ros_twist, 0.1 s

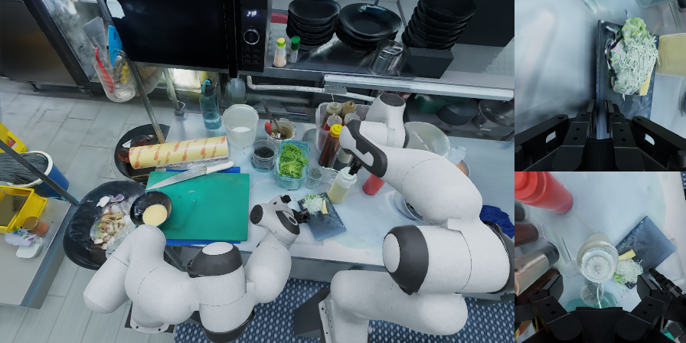R 468 -343 285, 0 1 -100, -94 34 0, 84. L 334 -201 26, 30 -64 -71, 30 -64 71, 12. Camera -157 -13 1165, 53 3 -85, 10 -99 2

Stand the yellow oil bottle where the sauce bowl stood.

right_twist: {linear: {x: 0.000, y: 0.000, z: 0.000}, angular: {x: 0.00, y: 0.00, z: 0.00}}
right_gripper: {position: 0.085}
left_twist: {linear: {x: -0.008, y: 0.001, z: 0.002}, angular: {x: 0.00, y: 0.00, z: 0.00}}
left_gripper: {position: 0.000}
